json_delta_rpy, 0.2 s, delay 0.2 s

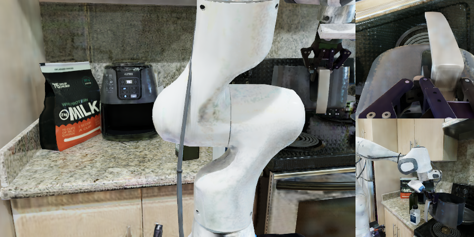R 358 -400 306, 29 -6 -96, 24 97 2, 30. Camera -454 139 398, 96 -11 -25, -12 -99 0

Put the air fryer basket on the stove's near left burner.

{"arm": {"position": {"x": -0.1, "y": 1.5, "z": -26.4}, "grip": 0.00}}
